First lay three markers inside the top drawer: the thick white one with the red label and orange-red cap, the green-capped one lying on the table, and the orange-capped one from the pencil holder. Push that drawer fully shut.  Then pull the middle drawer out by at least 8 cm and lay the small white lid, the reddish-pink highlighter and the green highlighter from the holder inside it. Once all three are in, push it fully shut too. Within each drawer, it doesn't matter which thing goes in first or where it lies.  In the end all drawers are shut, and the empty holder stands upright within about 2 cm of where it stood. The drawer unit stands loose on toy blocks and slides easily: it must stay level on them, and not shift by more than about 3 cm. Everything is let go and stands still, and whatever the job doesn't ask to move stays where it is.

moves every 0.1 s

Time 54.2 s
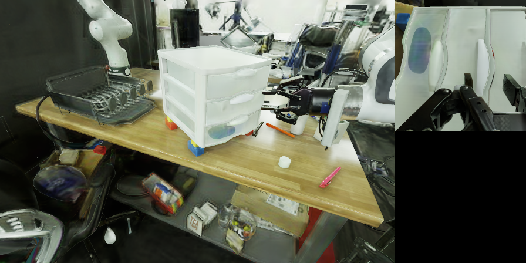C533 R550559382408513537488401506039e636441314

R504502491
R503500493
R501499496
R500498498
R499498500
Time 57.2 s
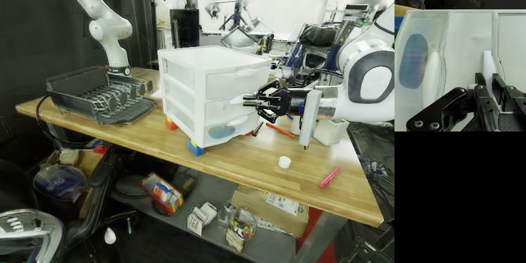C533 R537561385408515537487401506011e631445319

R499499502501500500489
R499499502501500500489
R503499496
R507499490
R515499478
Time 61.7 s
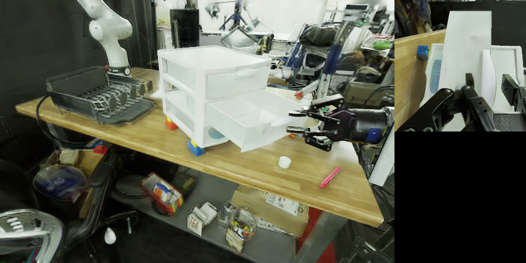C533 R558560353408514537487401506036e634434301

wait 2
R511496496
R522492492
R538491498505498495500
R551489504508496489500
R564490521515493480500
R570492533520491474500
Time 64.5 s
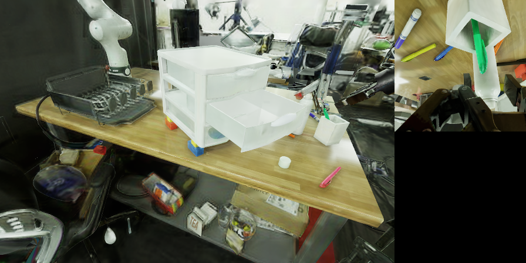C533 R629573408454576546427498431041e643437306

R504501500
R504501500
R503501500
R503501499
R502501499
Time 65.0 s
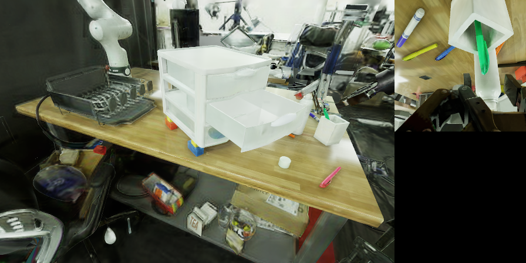C533 R630573408455576547428500430041e643437307

hold
hold
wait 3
R498501500500498500495
R497502501500496499495
R493509504501489497500
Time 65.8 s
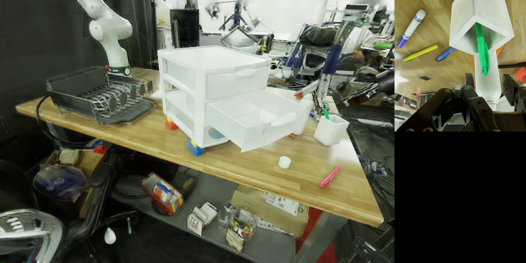C533 R630574408455576546429501430036e643437307

R488516507501483495500
R483523511501485496500
R480529515500490498500
R479530515499494499500
R480527515499497499500
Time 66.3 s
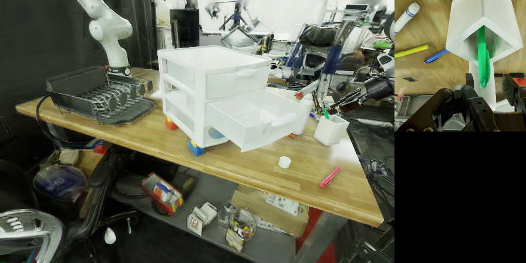C533 R626581411451577541439504421036e644441314

R486518512
R492510510
R496504507
R497501505
R497500503500500498464
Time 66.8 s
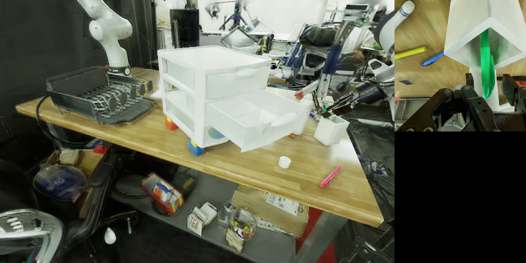C533 R624585413451577541439503420035e644444318

R497500502500500499464
R497500502500500499467
R498500501500500499477
R499501501500500499486
R499500500500500500486
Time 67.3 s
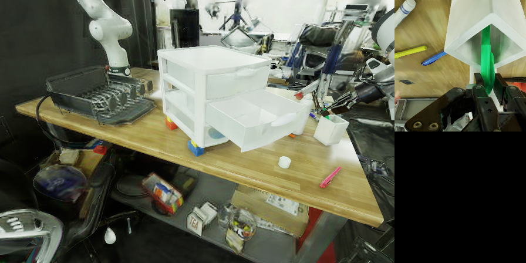C533 R623585414452578541440504420015e643444318

R498492501500500500486
R497484503
R494472504
R492462504
R490452502
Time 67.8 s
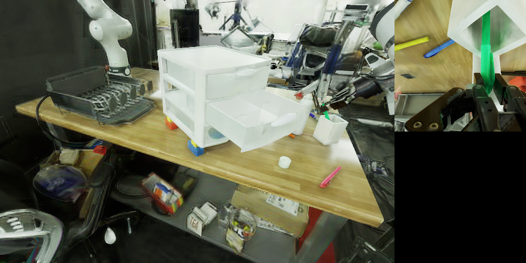C533 R621580417452577541440505420015e642443316

R490447501
R490446498
R491448495
R491448492
R491448491
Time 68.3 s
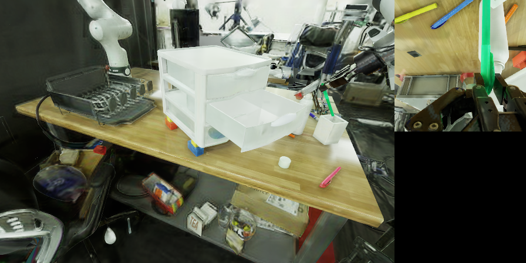C533 R617561422453577543440507421015e640437308

R494462488497500501490
R497477485497500501490
R500491483496499501490
R502498483496499501490
R502500484496499501490
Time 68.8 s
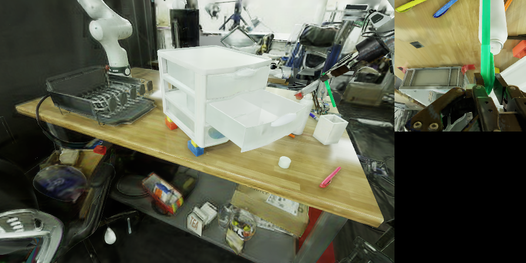C533 R615554422453577543439507421015e638434302

R502499485496499502490
R501497488497499501490
R500495492
R499496495
R499497498
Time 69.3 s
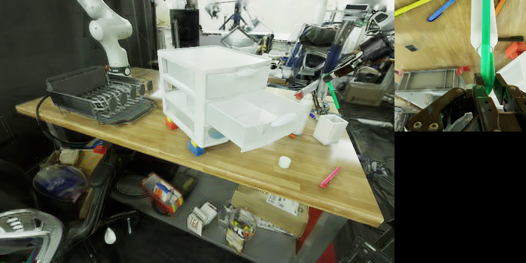C533 R616554418452578540440504420015e639434300

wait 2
R500502502
R500502502
R500502502
R500502502
R500502502
R500502502
R500502502
R500502502
R489500494500497497490
R479498487500494493490
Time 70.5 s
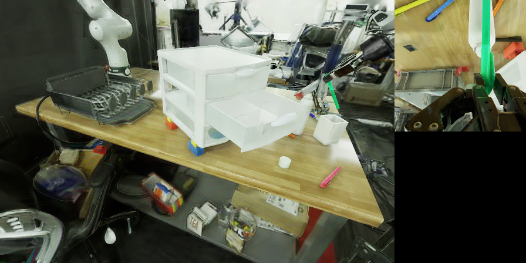C533 R614554417452578539441504419015e638433299

R460495473500489487490
R448492462500486482490
R438487452501484478490
R434483446502483477490
R435482444503483476490
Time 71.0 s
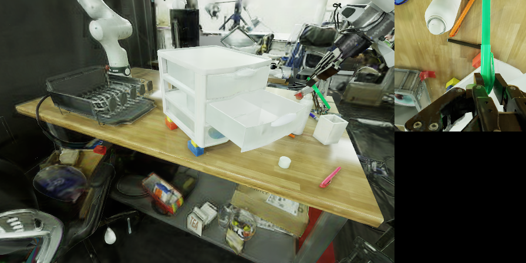C533 R592553404464589527464513408015e633431293

R438482444503483476490
R440483446503483477490
R441484448503483478490
R441485449502483478490
R440485450502483478490
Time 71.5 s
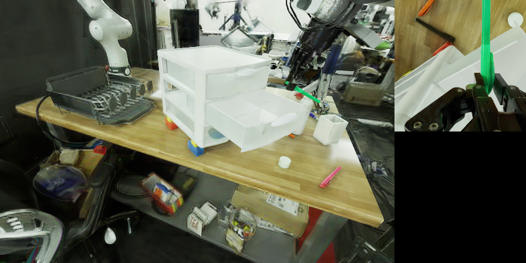C533 R566549383487597521494521402015e628429283

R437483453501483478490
R434482456501482478490
R438487463500483479490
R441496470500484481490
R452513481499489488490
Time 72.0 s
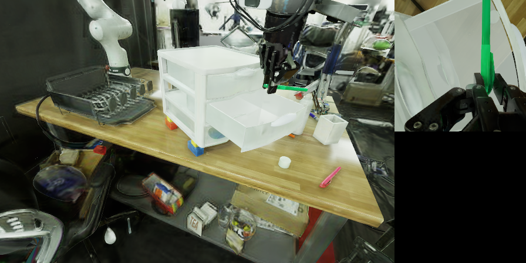C533 R545545365512597523523520405015e623430283

R461528490498493493490
R473547499497497497490
R481559504
R484557506
R483551506499500503490
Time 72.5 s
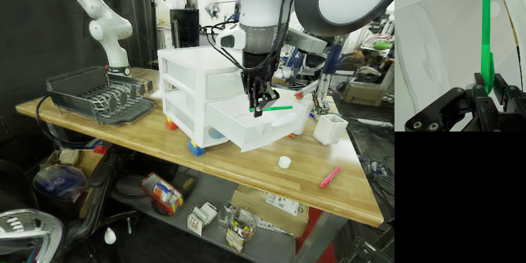C533 R540562364518596522529516406015e617435297

R483540505499500504490
R483532504500500504490
R484518503500500504490
R484508502500500504490
R485501502501500504490
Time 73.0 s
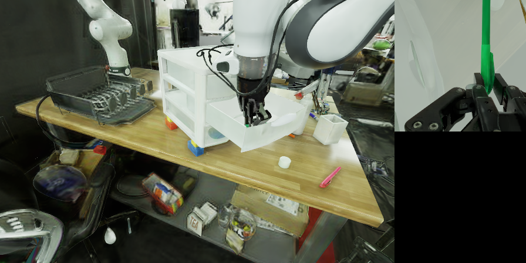C533 R539573365518596521529515405015e614440305

R487497502501500504490
R488497501501500503514
R488498501501500503512
R490499501501500503512
R494500501
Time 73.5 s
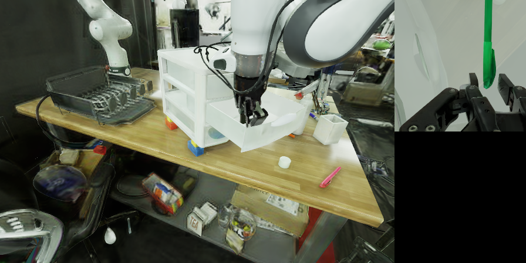C533 R536572365515596522529517406027e613440305

R498501501
hold
hold
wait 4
R501488499
R501476498
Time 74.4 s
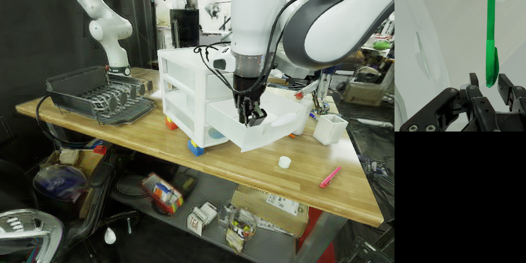C533 R536572366514596522528518406027e614440304

R503456496
R506438493
R520434488498498498500
R533437485498497498500
R557457479496493498505
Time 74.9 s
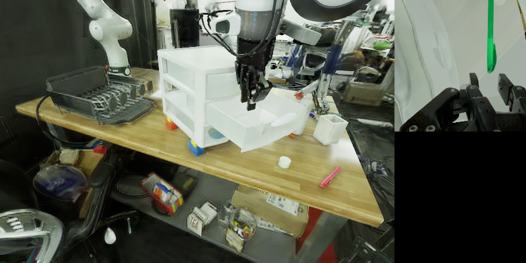C533 R536553365512597522528518406027e618434293

R578476474494490499505
R594492471493489499508
R600500471493488501500
R600508474494487503508
R598515475494486504500
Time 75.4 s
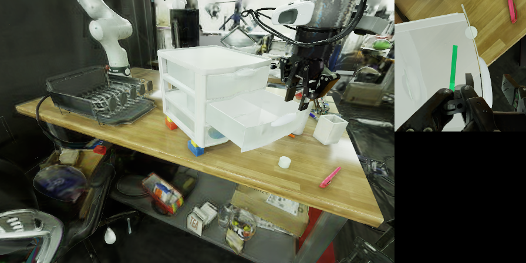C533 R566552358509599512539508408039e628428273

R591527480494486504500
R583538483494486504500
R570551488494486505500
R561560493493486505500
R551569498492487505500
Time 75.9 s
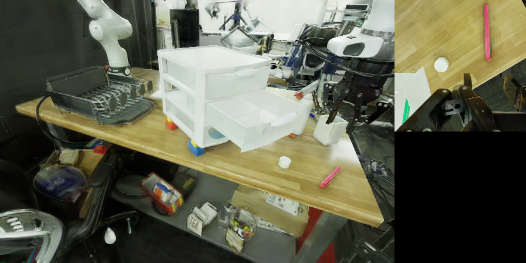C533 R595568355504600506553503415041e634428271

R545576502492487504500
R533581503493490503500
R524585503495494502500
R514574501496496501500
R507562501497497501500
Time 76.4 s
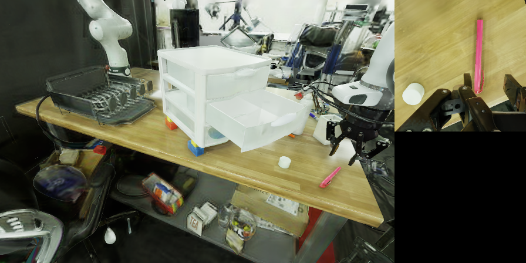C533 R606594355501600501559500419041e629433297

R503539503498497501500
R502520505
R502507505
R504500505
R504498503
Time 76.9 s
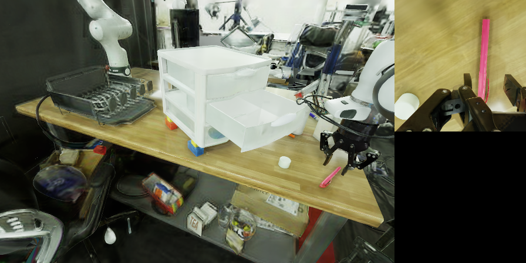C533 R605602356500600500560500420041e627438308

R505499501
R504499500
R503499499
hold
R499499498
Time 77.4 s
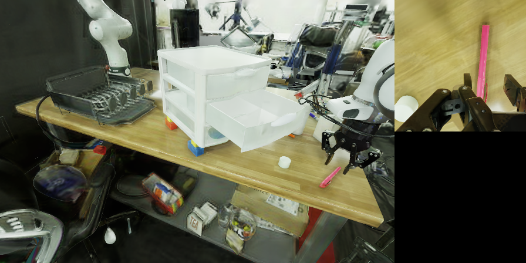C533 R607602356500600500561500421041e627438308

R498499498
R499499498
R500499498
hold
hold
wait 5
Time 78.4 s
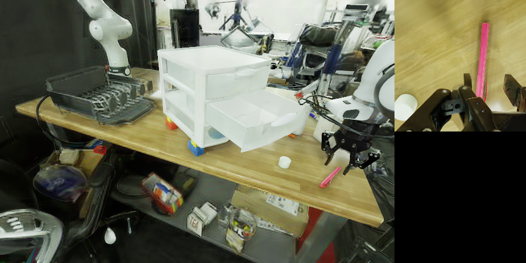C533 R606602356500600500561500421041e627438308

hold
hold
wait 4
R500513500500501500493
R500525499500501500493
R500533500500501500495
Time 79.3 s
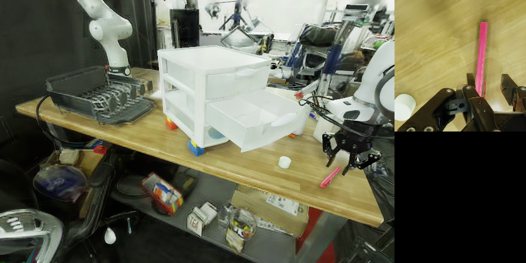C533 R607603355500600499561500421034e627439309

R499539502
R499533504
R497525507
R497517508
R497511509
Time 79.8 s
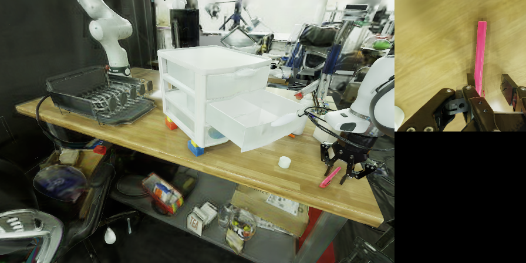C533 R607610354499600498561499421034e625443316

R497509508502500499467
R497508508502500499467
R497508506501500499470
R498507503501501500479
R500504502500501500489
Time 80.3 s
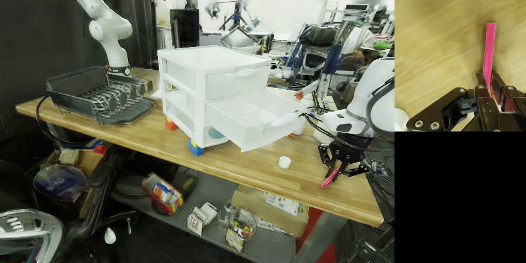C533 R606611355500600500561500421011e624444317

R500504501500500500490
R500495501500500500490
R500487501500500500490
R501471501
R501455500
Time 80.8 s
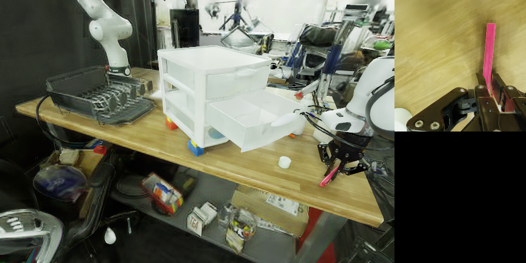C533 R606610357500600501561500421011e624443315

R502441497
R503432494
R506444491
R508460487
R509476485
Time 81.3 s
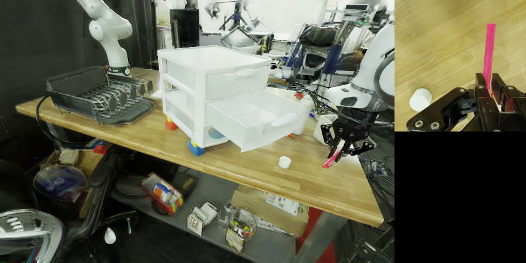C533 R605595359500600502561501420011e629435302

R508487484
R507491486
R506491491
R504491496
R502493500
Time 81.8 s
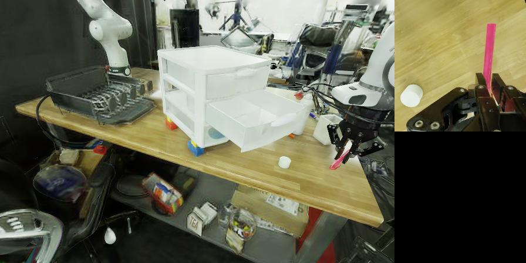C533 R607593356500600500560500420011e630433297

R500496501
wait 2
R499502501
R499502501
R499502501
R499502501
R499502501
R499502501
R499502501
R499502501
R493491500500503500490
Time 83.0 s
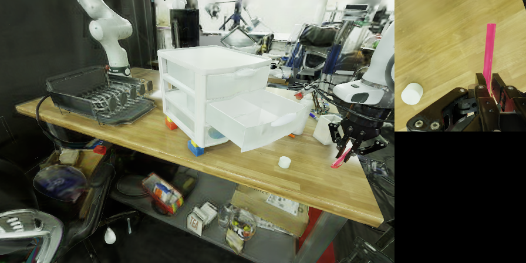C533 R607592355500600500561500420011e630432295

R486479500500507500490
R474458498500513500490
R464438497501518500490
R457422495502521500490
R455414493502523499490
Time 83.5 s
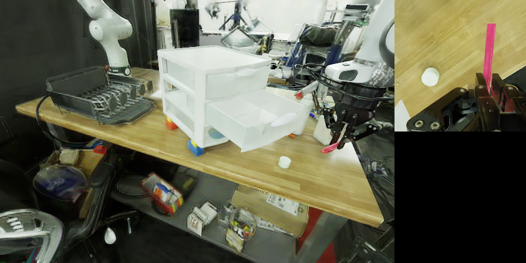C533 R596577355500600498547498412011e631429283

R454413495502526499490
R454416497502528499490
R450425507502530499490
R447433516502531500490
R444454533501530500490
